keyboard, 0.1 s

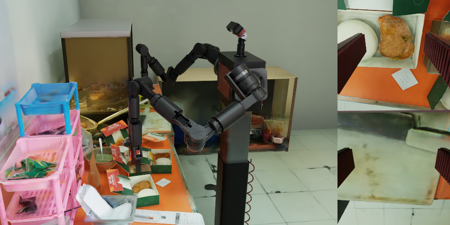R -160 731 2207, 1 100 0, -11 0 99, 86. L -144 734 1314, 0 100 0, -32 0 95, 67. Camera 859, 0 34 94, 100 0 0

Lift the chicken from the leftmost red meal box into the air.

L> a1
